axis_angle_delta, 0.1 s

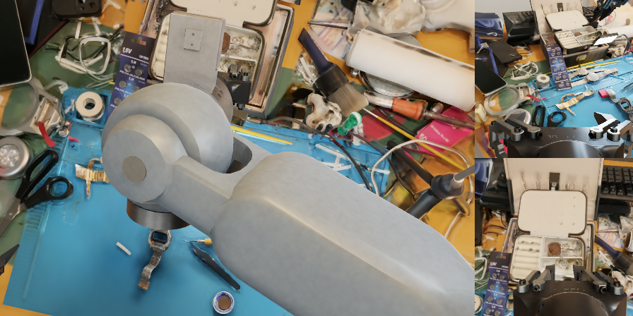R 591 106 169, 57 9 -82, 16 -99 0, 27. L 306 324 124, 79 -24 -57, -29 -96 0, 103. Camera 355 0 770, 21 7 -98, 34 -94 0

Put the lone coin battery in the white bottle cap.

right position: -3.0 -1.0 0.8; rotation: -0.07 0.53 0.84 0.7; gripper: 2.6
